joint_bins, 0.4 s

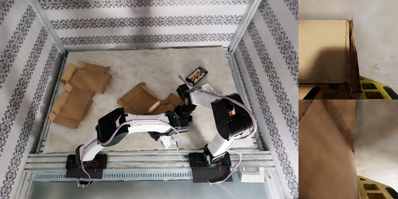R joints 21 95 49 -49 -23 66, 191 -155 24, -22 33 -92, -72 -69 -7, 2. L joints -73 128 97 -73 -21 58, 151 -32 37, 30 32 -90, -70 71 2, 5. Camera -169 -28 936, 49 2 -87, -1 -100 -2

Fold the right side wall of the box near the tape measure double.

127 128 131 124 126 126 54 128 128 128 128 127 128 0
